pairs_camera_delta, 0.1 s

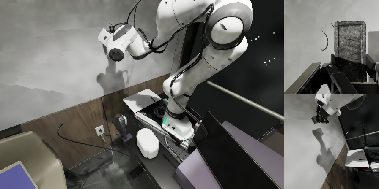R -193 -407 790, -21 -66 72, 7 73 68, 50. Camera 732, 0 -79 -61

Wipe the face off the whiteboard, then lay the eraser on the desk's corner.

position x=+32 y=-44 z=+35 rotation rx=+4.8 ry=+5.3 rz=-6.2 grip=-40
